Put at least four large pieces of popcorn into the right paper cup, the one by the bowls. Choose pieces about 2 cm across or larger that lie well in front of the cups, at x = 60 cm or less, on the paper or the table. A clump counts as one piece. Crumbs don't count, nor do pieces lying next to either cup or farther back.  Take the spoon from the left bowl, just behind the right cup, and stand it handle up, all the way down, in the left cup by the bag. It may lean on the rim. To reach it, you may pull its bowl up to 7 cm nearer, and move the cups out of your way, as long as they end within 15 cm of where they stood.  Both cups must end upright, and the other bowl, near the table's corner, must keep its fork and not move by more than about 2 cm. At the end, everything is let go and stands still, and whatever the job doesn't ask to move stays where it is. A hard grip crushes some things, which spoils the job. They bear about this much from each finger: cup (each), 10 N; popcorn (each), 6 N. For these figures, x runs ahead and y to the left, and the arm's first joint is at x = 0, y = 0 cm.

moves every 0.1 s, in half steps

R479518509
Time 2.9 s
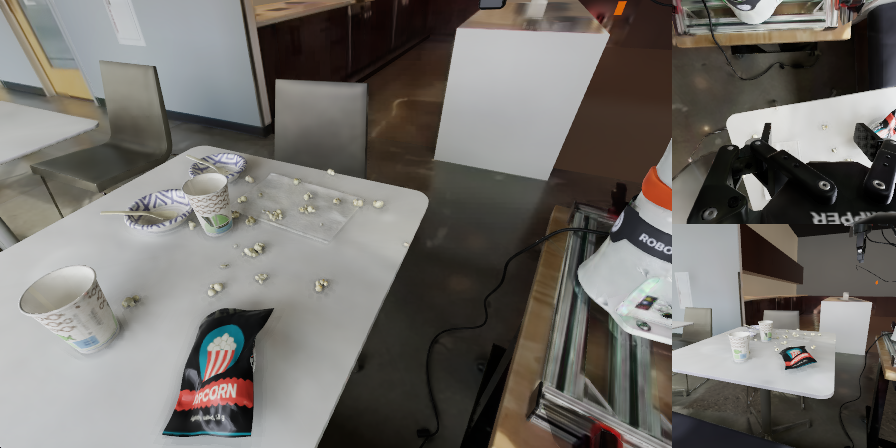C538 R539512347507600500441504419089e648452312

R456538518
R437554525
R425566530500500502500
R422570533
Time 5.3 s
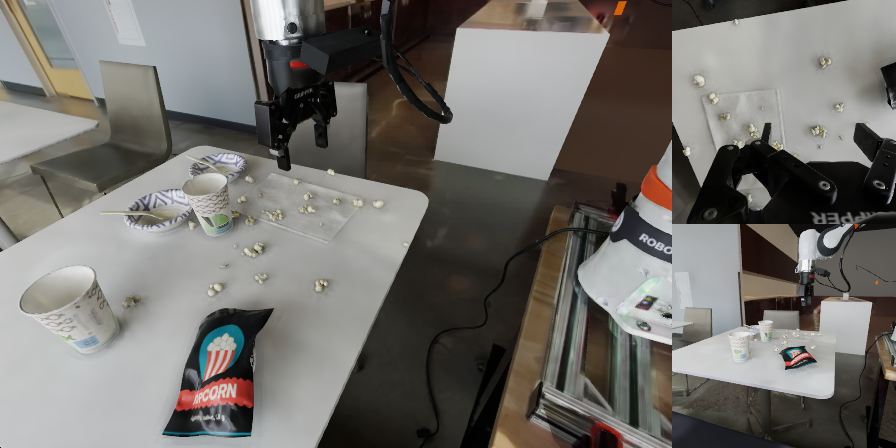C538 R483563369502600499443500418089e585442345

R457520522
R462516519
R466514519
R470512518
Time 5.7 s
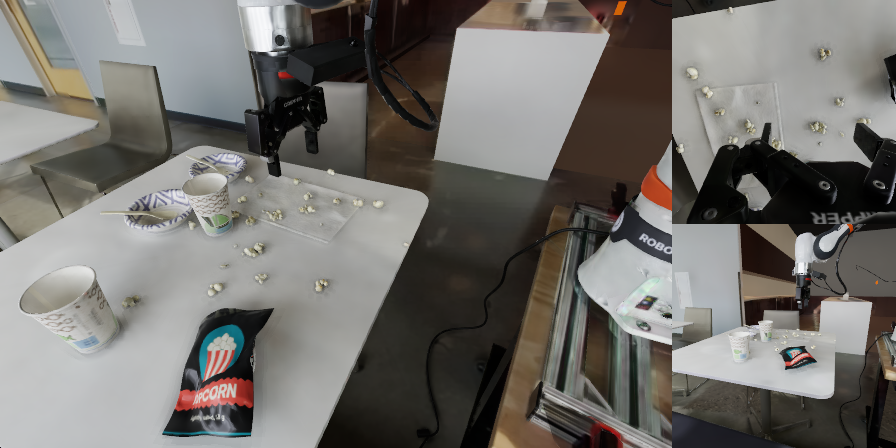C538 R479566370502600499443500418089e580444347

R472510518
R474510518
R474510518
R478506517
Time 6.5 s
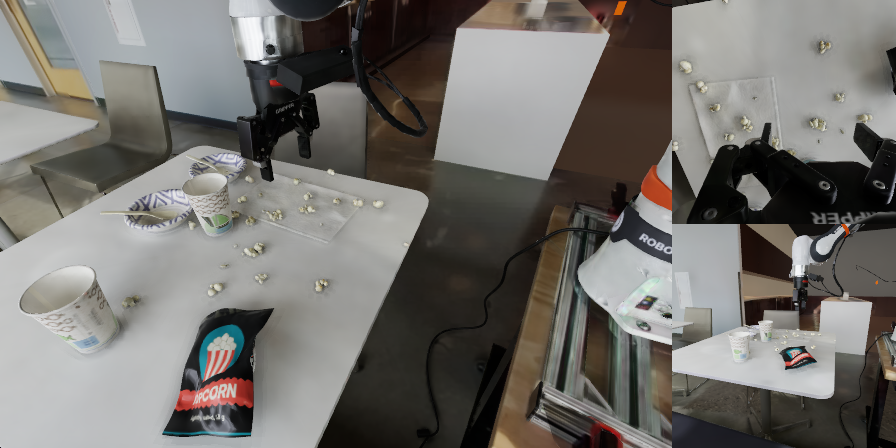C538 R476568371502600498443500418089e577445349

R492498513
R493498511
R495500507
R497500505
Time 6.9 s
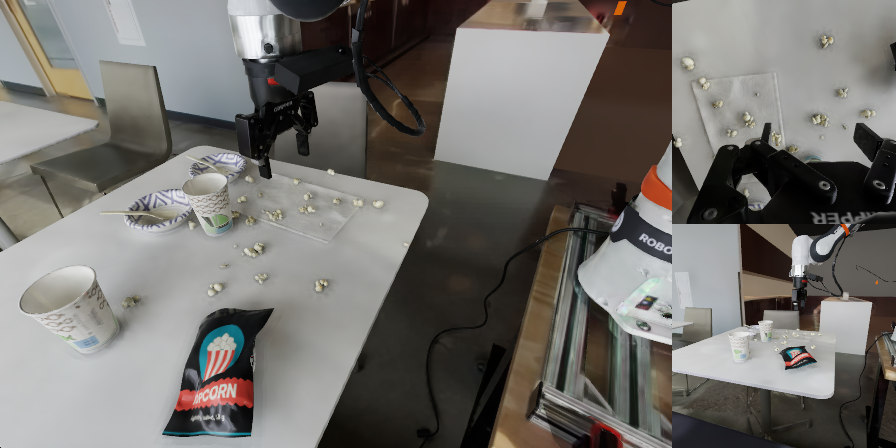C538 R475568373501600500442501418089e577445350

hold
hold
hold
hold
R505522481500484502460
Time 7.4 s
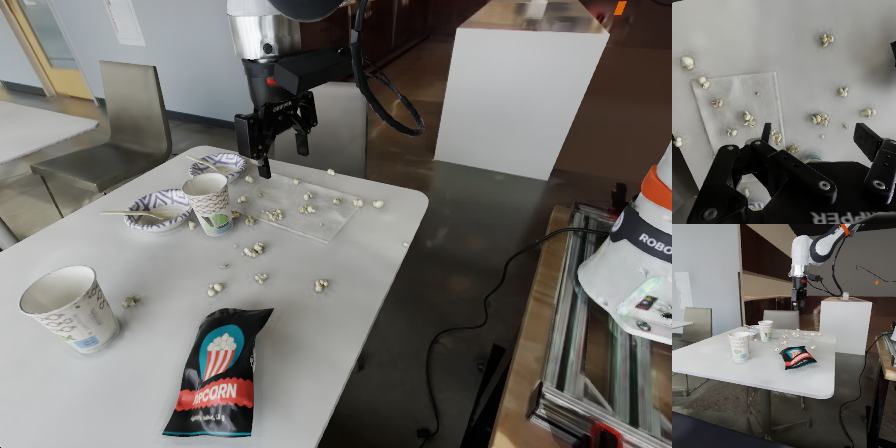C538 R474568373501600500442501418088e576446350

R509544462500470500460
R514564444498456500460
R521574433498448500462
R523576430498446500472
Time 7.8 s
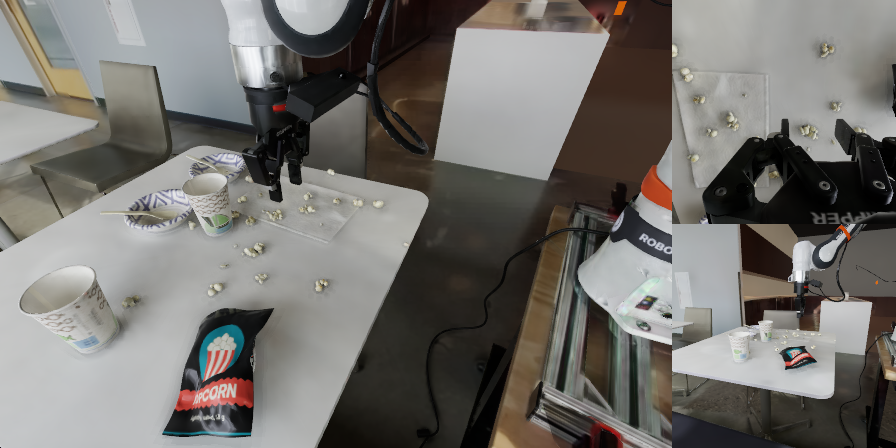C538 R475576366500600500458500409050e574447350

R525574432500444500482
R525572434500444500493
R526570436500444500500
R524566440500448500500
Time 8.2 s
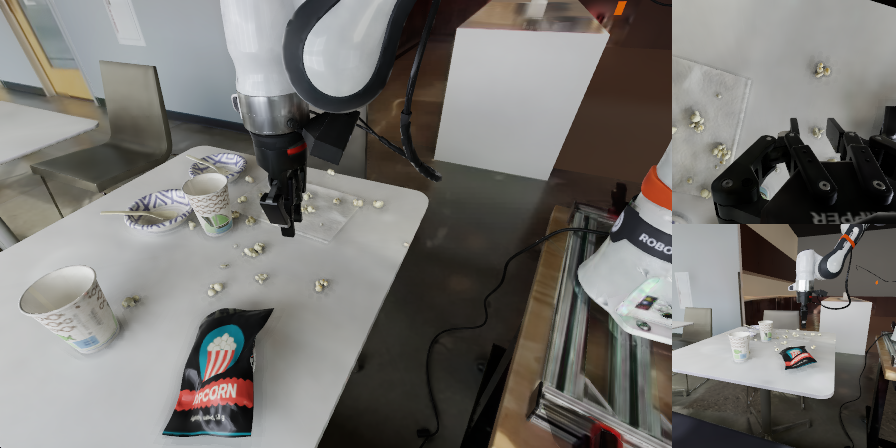C538 R477587357500600500482500402037e570449351

R521558447500454500500
R518550455498460500500
R514532470498470500500
R513524476500474500500
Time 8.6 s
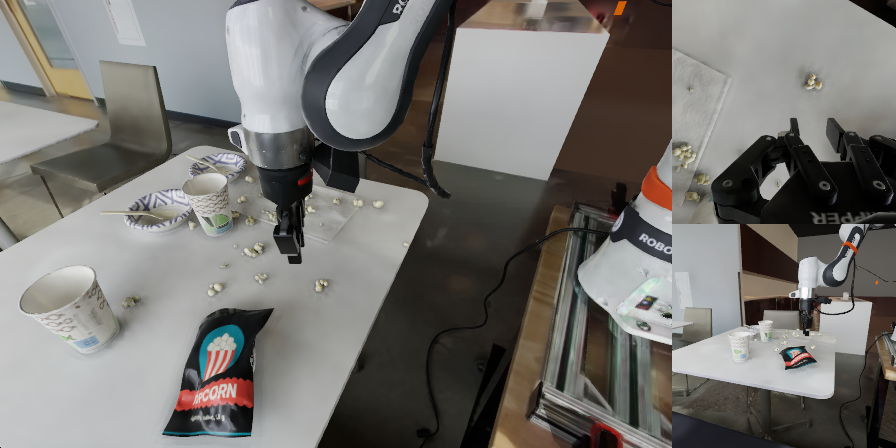C538 R479595351500600500499500400037e566451352

R513520480500478500500
R513518478500478500500
R513518478500480500500
R513518480500482500500
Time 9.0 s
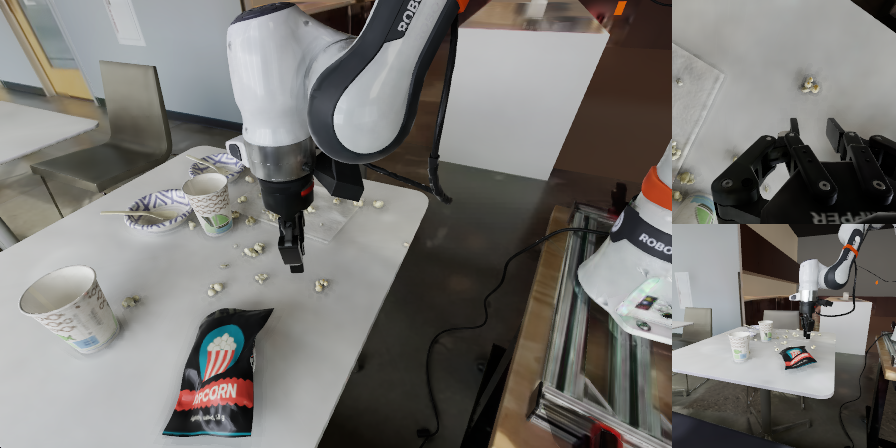C538 R479597349500600500506500400037e564453352

R514516482500482500500
R514516482500482500500
R514514484500484500500
R513510488500486500500
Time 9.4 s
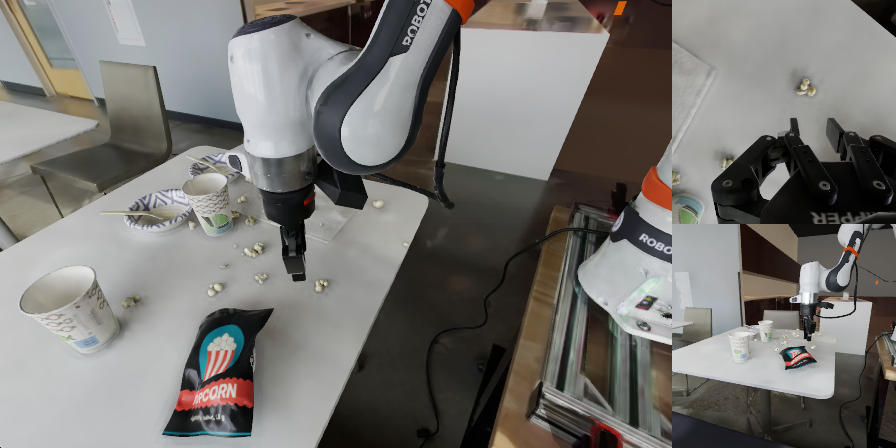C538 R479600346501600500512500401037e563454352

R511504492500490500500
R511502494500492500500
R510500497500492500500
R510498497500492500500
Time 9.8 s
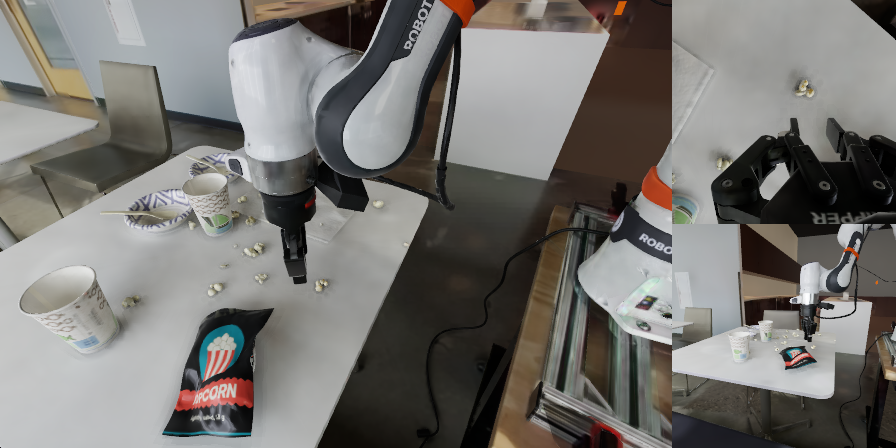C538 R480601346501600500514500401037e562454352

R510498497
R508498499
R506496499
R504494501
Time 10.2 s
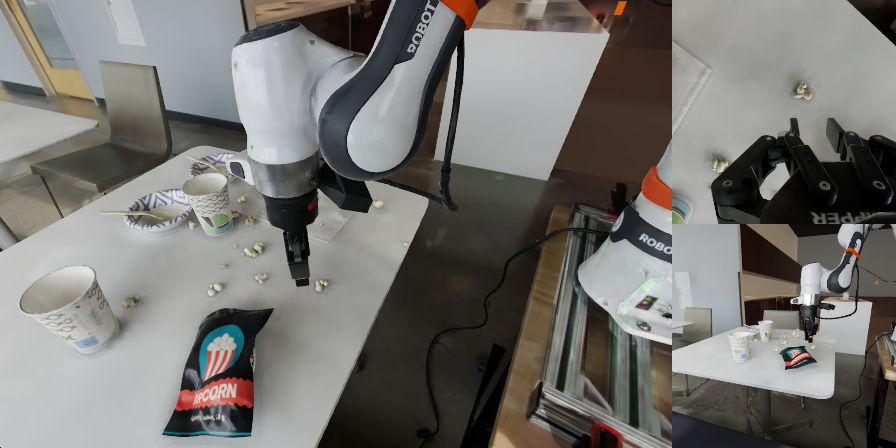C538 R481601345501600500516500401037e563454352

R503494504
R503494504
R502494502
R502496500
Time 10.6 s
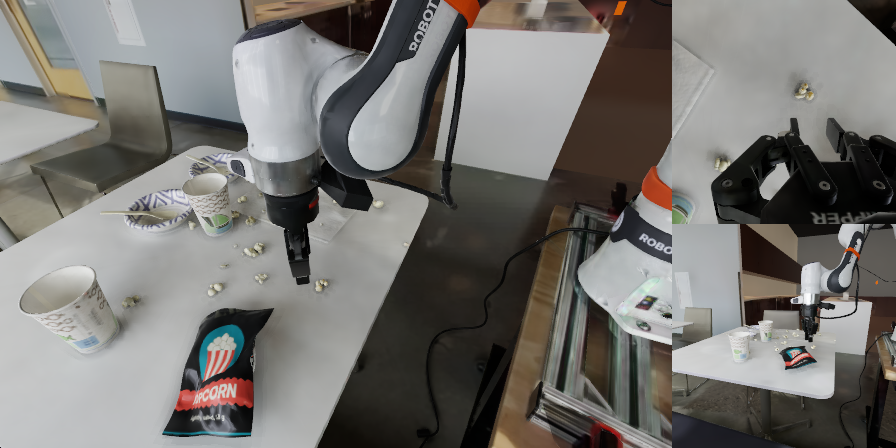C538 R481600346501600501516500401037e563453352

hold
hold
hold
hold
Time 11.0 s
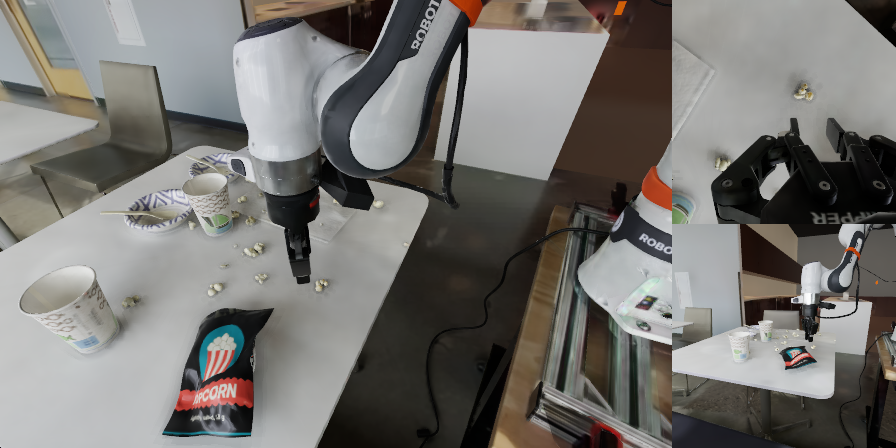C538 R481600345500600501516501401037e563453352

hold
R510514503
R523526507
R532538510498498500500
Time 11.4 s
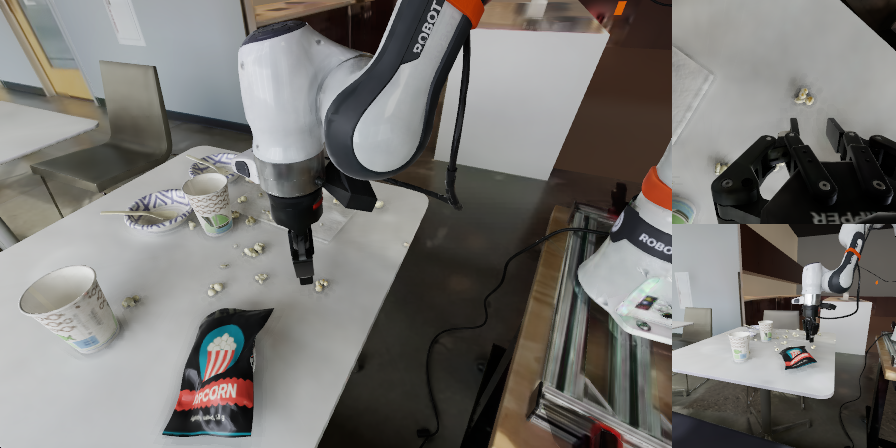C538 R483602346501600500516500401037e563453352

R536546513
R523548509
R511548505
R500542500
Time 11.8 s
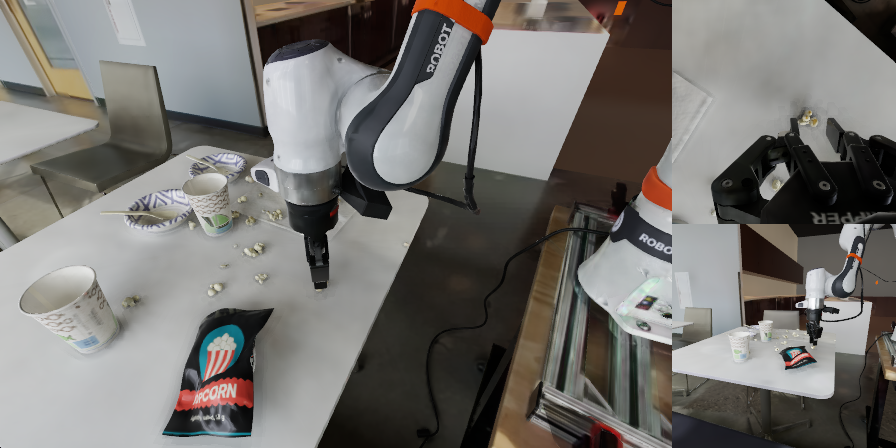C538 R487606348501600499515499401037e563454353

R494538499
R492532499
R490526499
R488520500
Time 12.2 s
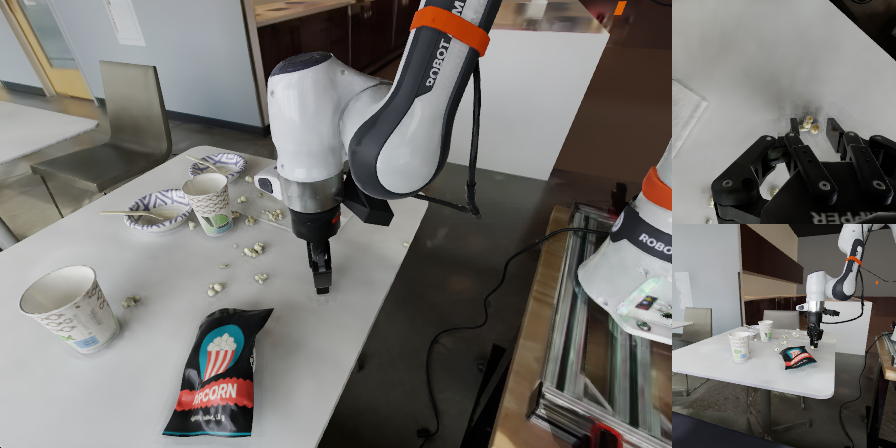C538 R488609347501600499516499401037e561455353

R488518500
R488516500502496502487
R488516500502496502487
R488514500502500502489
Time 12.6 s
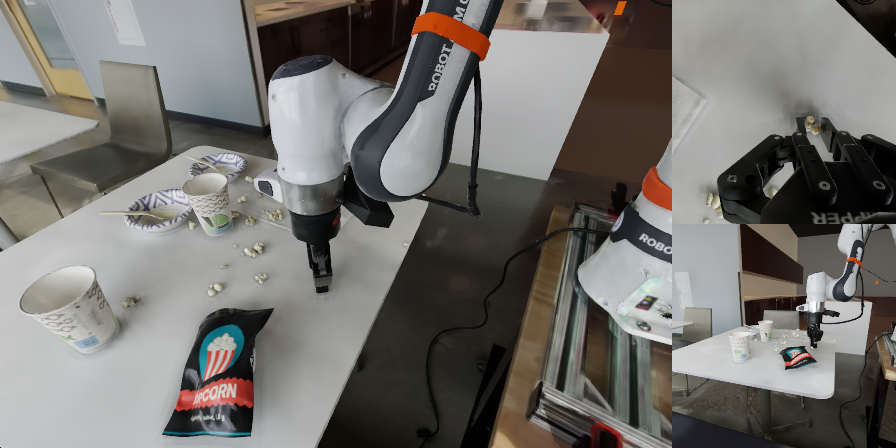C538 R488610347500600500518500402024e560456353

R490512499
R492506499
R494504499
R498500500
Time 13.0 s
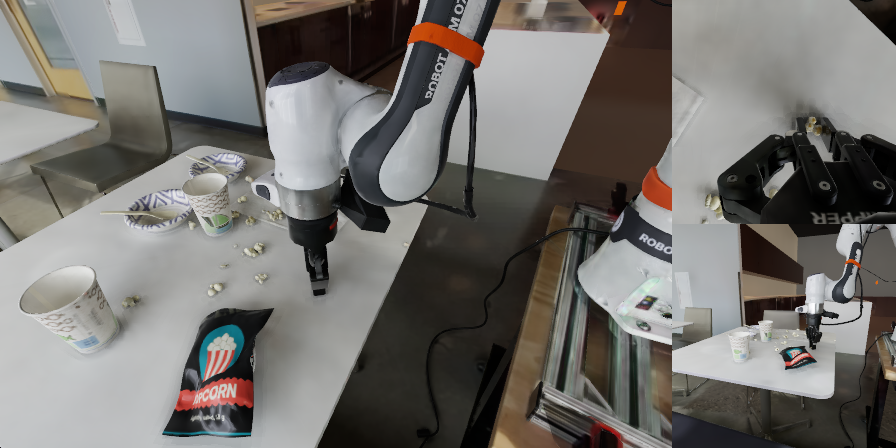C538 R487611347500600500517500402024e559457354

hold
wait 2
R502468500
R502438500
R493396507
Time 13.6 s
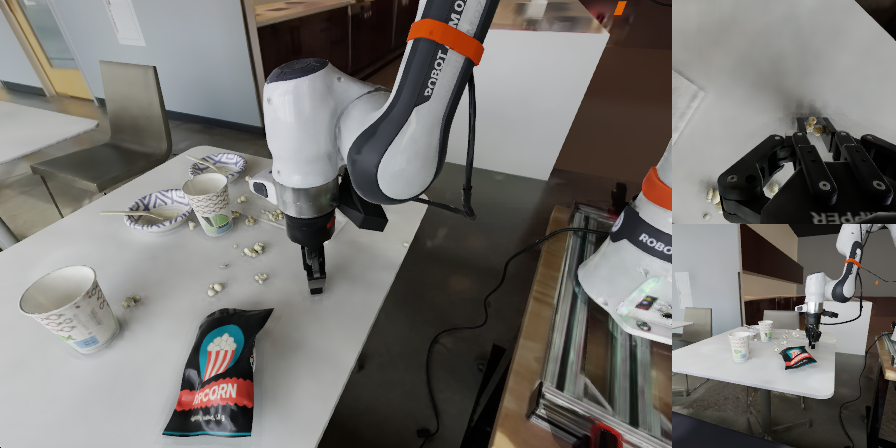C538 R485610347499600500517500401024e559457354

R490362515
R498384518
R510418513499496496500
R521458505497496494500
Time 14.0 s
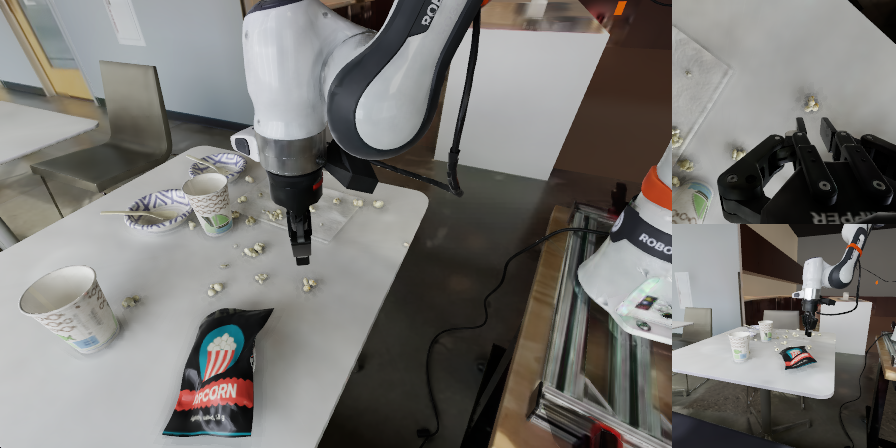C538 R481595350497600502515502401024e568450351

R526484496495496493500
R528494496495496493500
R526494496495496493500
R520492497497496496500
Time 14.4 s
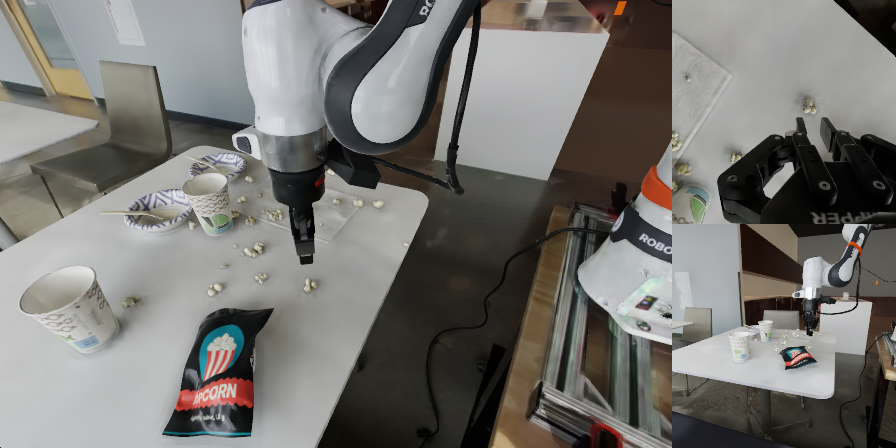C538 R483594349500600500516500401024e569450351

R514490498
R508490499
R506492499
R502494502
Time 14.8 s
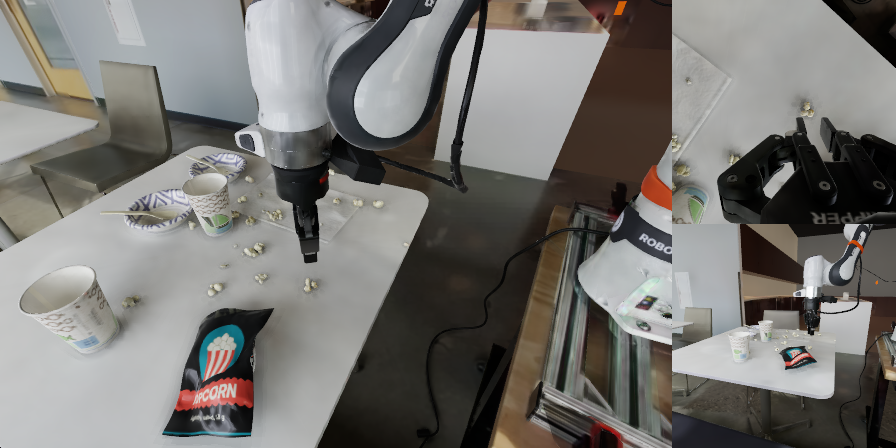C538 R484593349500600500517500402024e570449351

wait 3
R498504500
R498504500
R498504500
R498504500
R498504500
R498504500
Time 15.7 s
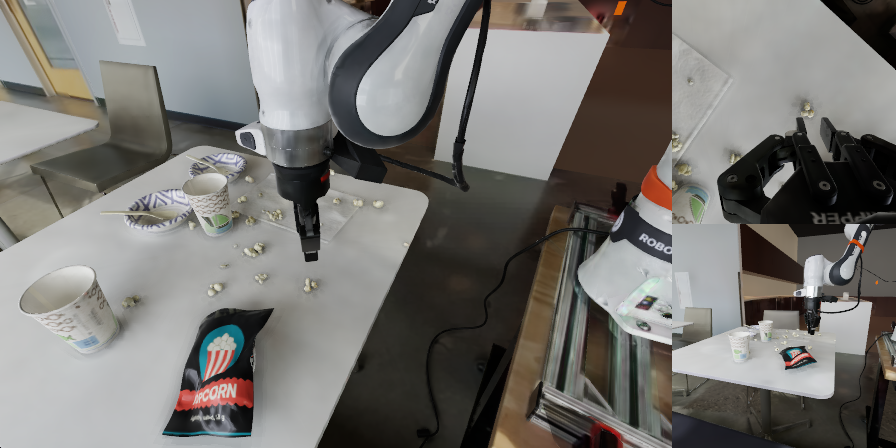C538 R484593349500600500517500402024e571448350

R494508501498516500514
R492512503498532500514
R488516502500546500512
R484518500500552500500
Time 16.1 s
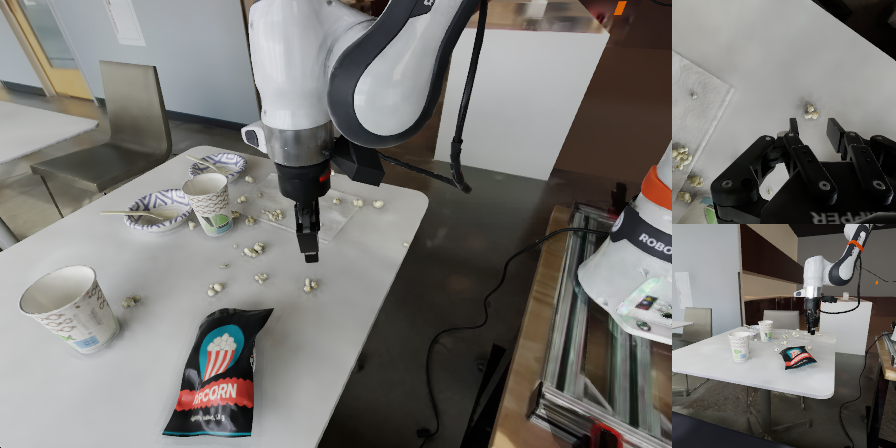C538 R485593351501600500504500400038e570449350

R479520495500556500500
R473520494500556502500
R471520494500558502500
R469520494498558502500
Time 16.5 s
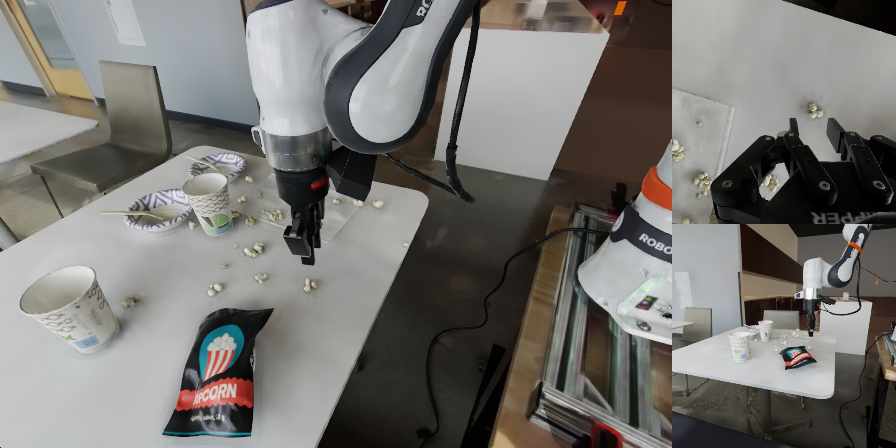C538 R484595351502600500478501403038e568450350

R469520494498558502500
R469522496501558504500
R469522496501558504500
R469522496501558504500
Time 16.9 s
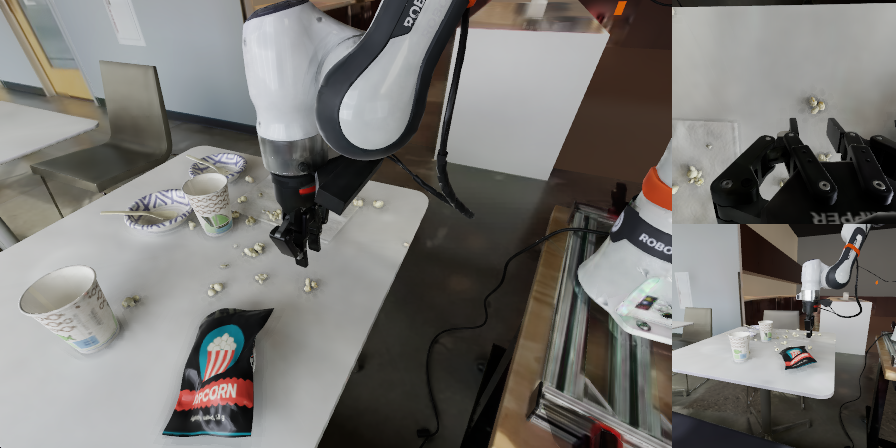C538 R483597351501600500452501412038e566451349

R469522496500558502500
R469522496500558502500
R469524496500558502500
R469524496501558504500
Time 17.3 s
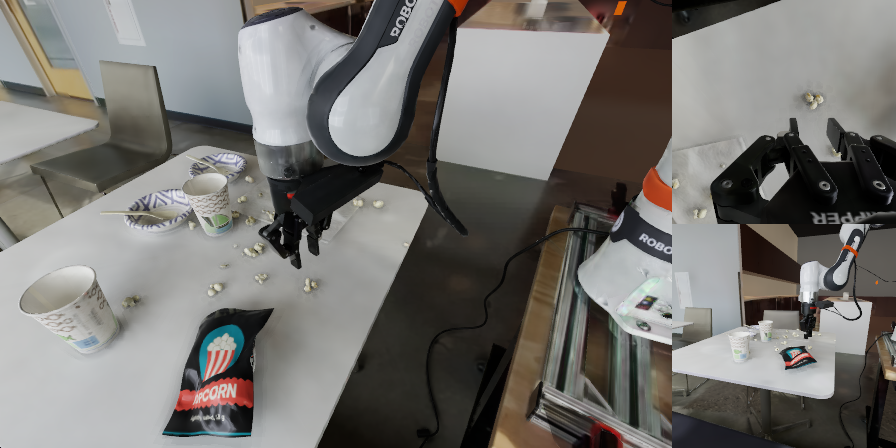C538 R481599352502600500430501429038e564452349

R473522496501542504500
R477518495501526504500
R479514495500514502500
R481510495500510502500
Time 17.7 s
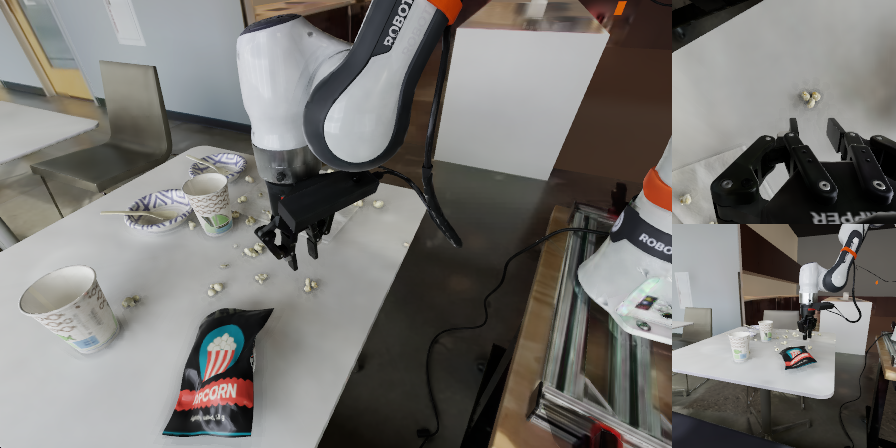C538 R480600352501600500422501438038e563453348

R481508495500506502500
R483510494500506502500
R485510494
R489508495
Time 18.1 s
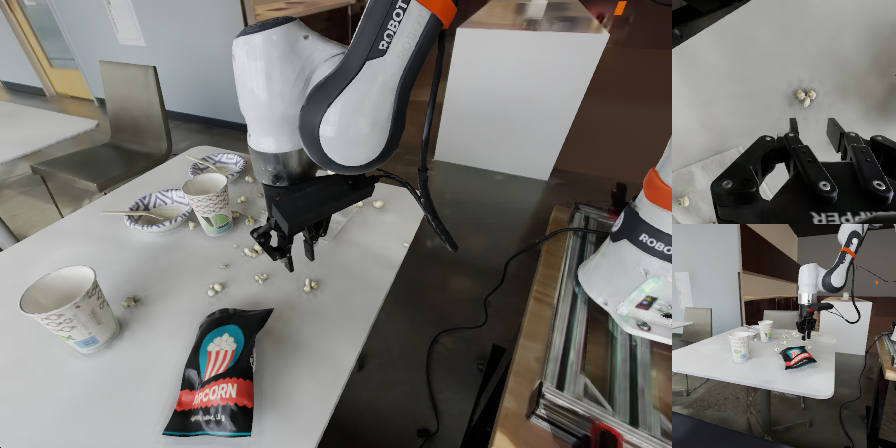C538 R479601351501600500420501440038e562454348

R494506499
hold
hold
hold
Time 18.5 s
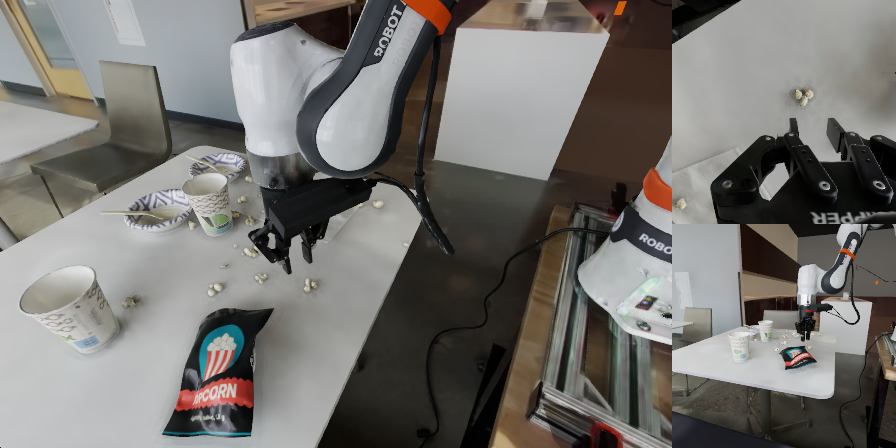C538 R478602351500600500420500440038e561454348

R502496500
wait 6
R513508490
R522520481
R532532471
R540540464
R533544475
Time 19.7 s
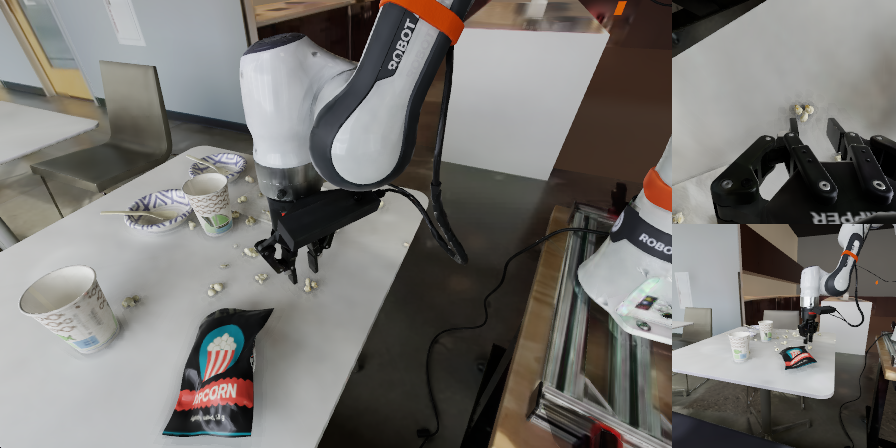C538 R481604348500600499420500440038e560454347

R522544487
R512538500
R505534505
R503526506
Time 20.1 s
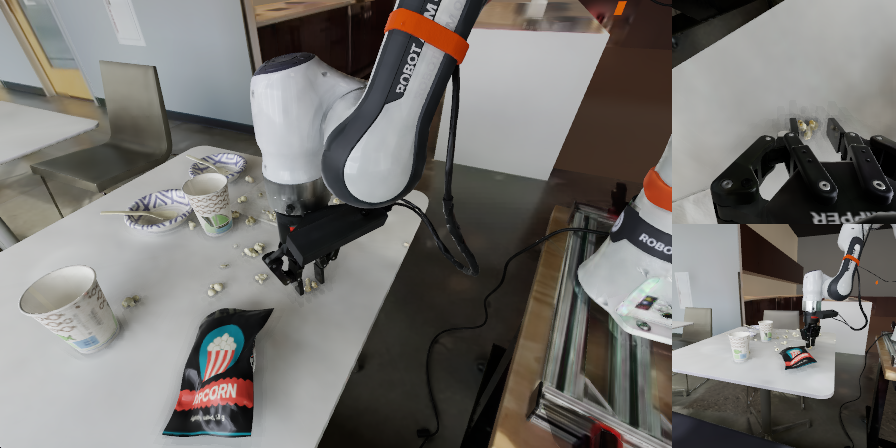C538 R483609346500600499420499440038e558456347

R503522506
R501516504
R501512504
R501510504504498499485
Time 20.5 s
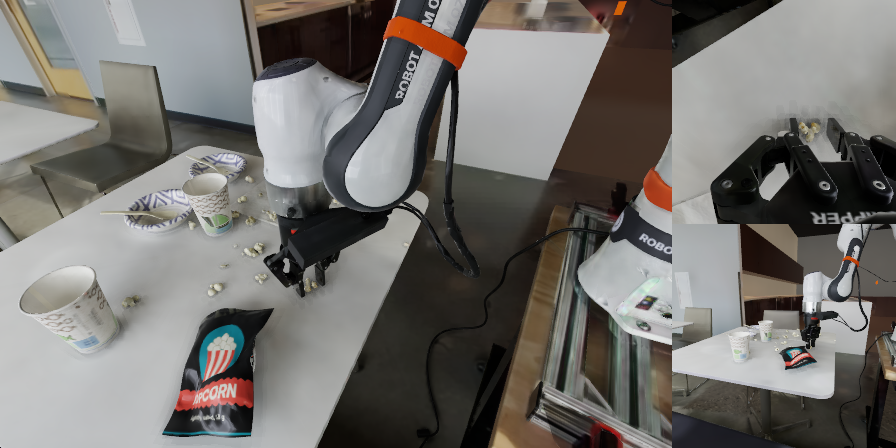C538 R483610346500600499420499440037e557457347

R499510504504498499485
R499510504504498499487
R499510504
R499508504
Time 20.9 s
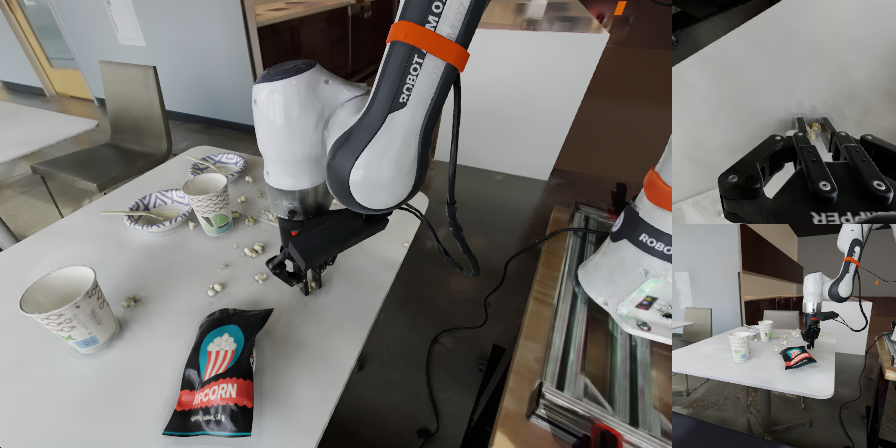C538 R483610346500600500420500440023e557457347

R498508502
R498506502
R498506502
R500504502
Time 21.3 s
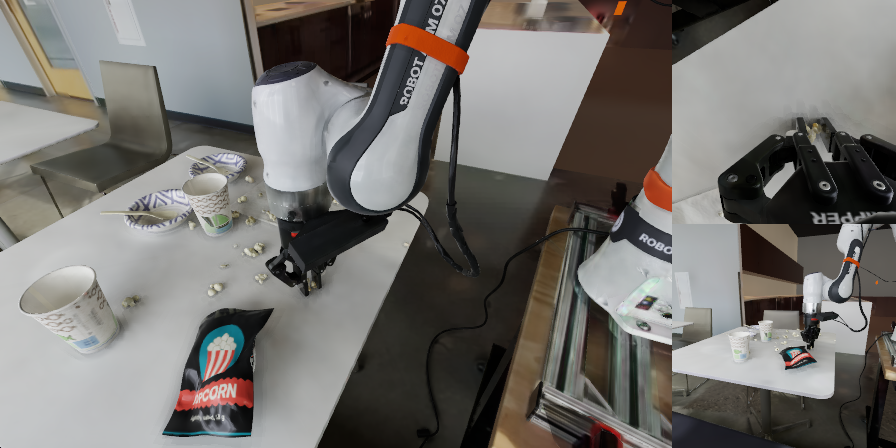C538 R483611346500600500420501440023e557457347

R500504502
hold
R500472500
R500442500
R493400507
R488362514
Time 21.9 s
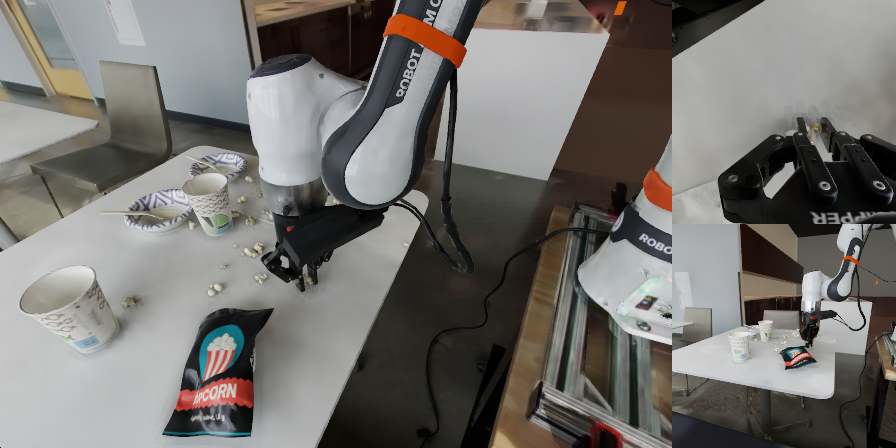C538 R481607347500600501420501440023e558456347

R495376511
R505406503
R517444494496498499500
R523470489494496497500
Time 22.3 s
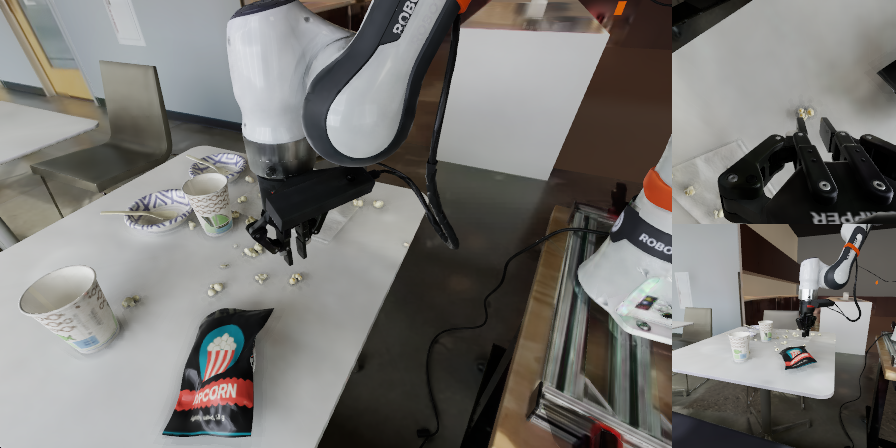C538 R478596350498600503419500441023e565451346

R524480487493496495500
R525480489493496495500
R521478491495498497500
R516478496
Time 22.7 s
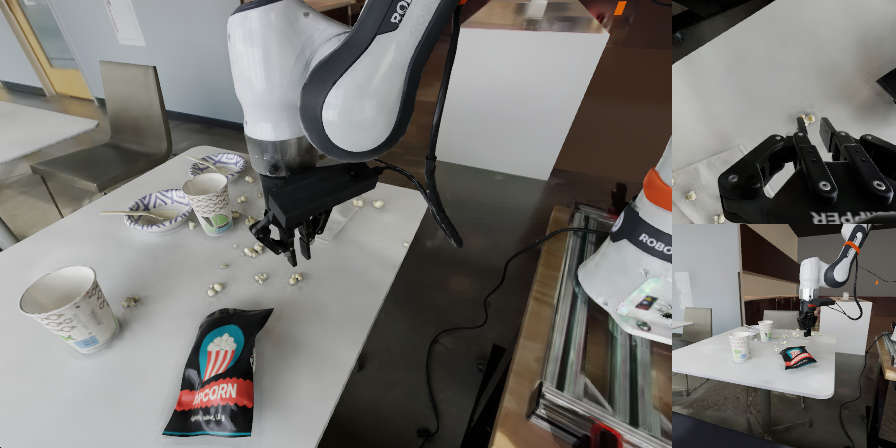C538 R480595348501600500420501440023e566450346

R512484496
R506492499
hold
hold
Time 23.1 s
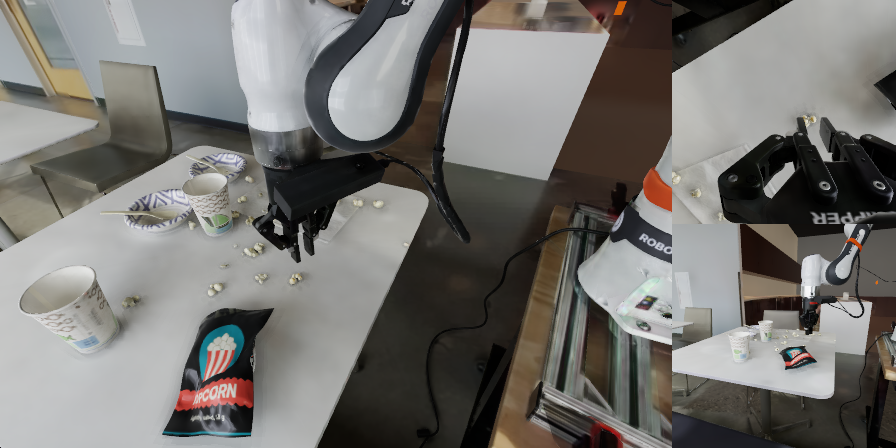C538 R481593348501600500420501440023e568449345

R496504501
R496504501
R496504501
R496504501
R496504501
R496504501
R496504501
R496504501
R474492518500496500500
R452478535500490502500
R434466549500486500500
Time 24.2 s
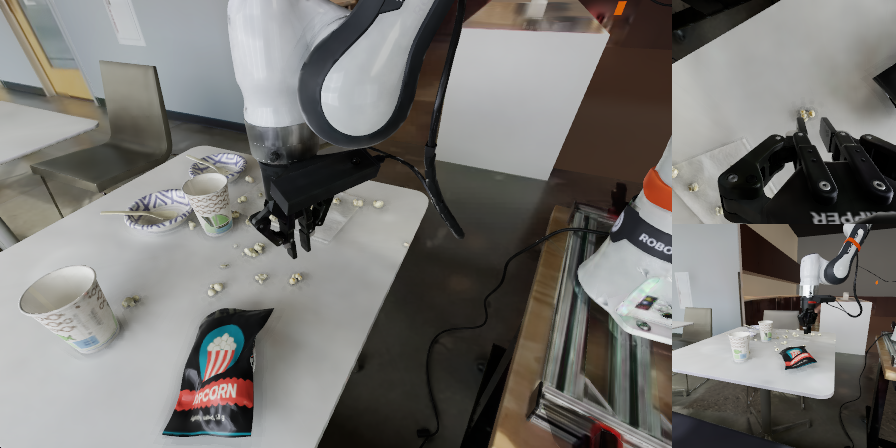C538 R480592349500600500421500439023e568449346

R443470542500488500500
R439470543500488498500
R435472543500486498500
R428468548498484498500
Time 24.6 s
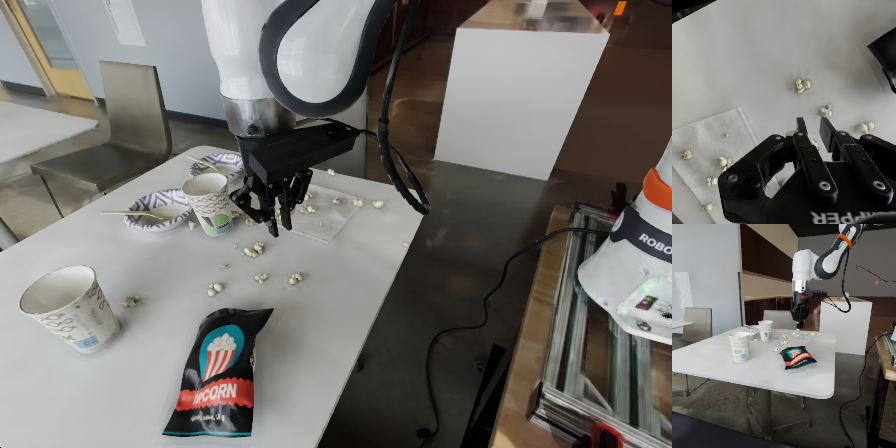C538 R471585357500600501426500433023e566450348

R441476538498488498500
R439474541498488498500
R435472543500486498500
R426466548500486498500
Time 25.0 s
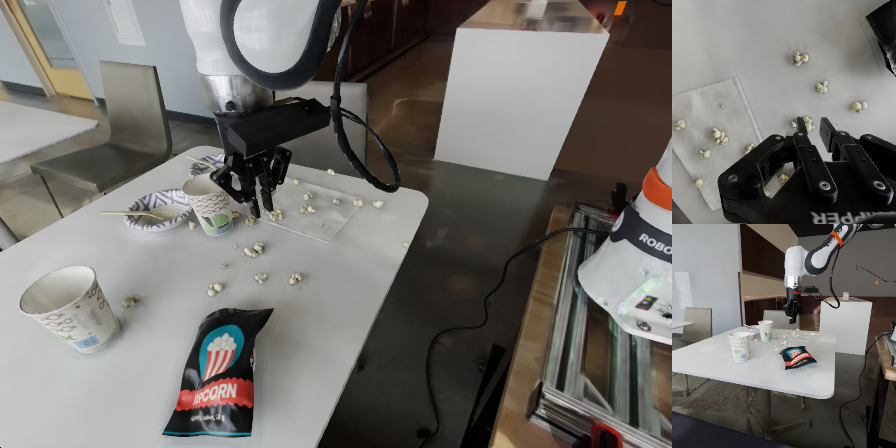C538 R464581363500600500429500429023e564452350

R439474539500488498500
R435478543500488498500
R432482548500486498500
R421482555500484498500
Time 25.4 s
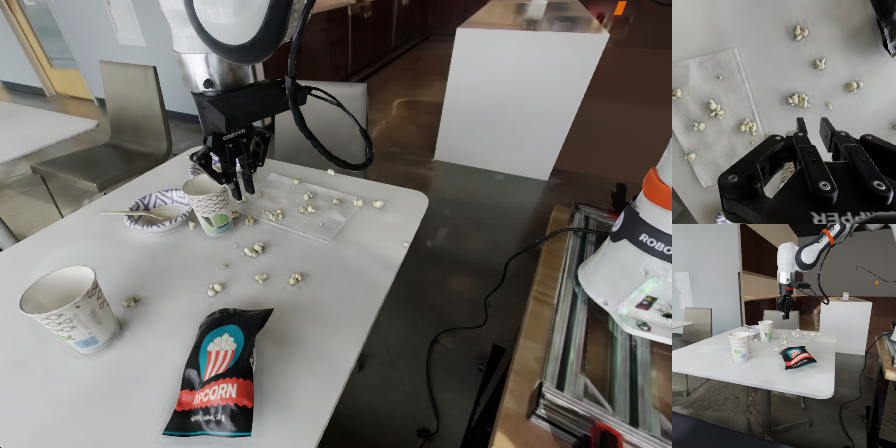C538 R454576370500600500435500424023e560456353

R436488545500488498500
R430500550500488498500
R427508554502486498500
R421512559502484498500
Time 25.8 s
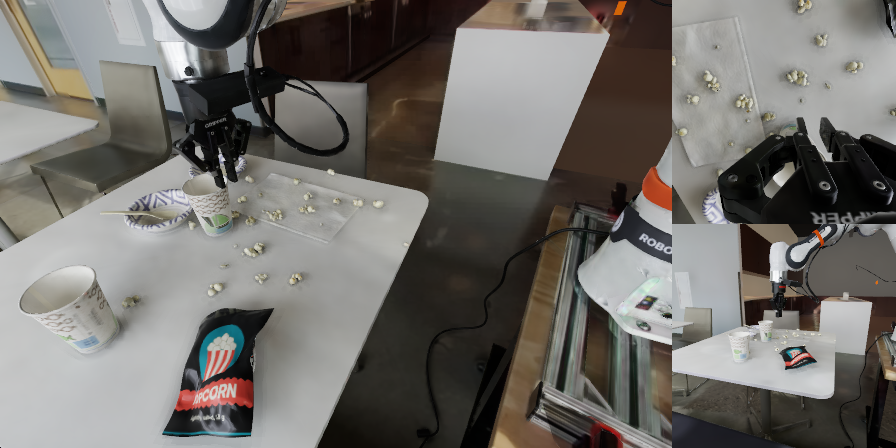C538 R447574376500600499439499421023e555461356

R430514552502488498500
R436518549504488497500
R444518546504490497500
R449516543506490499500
